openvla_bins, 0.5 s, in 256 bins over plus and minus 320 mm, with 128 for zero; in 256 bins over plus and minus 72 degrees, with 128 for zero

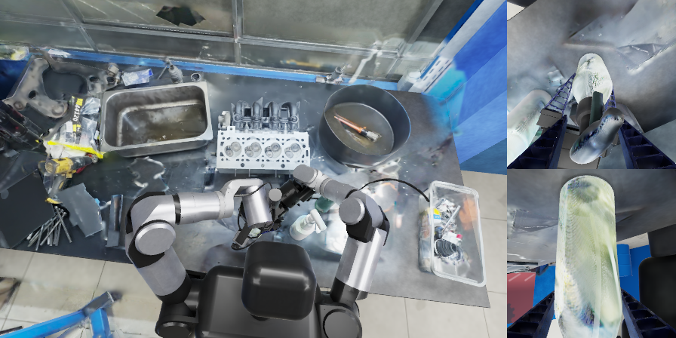R 4 225 1035, -67 66 33, 58 75 -32, 69. L 8 188 949, -2 40 92, -84 -51 20, 59. Camera 1165, 1 -39 -92

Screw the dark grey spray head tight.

128 128 128 128 128 128 70 128 129 130 128 128 128 133
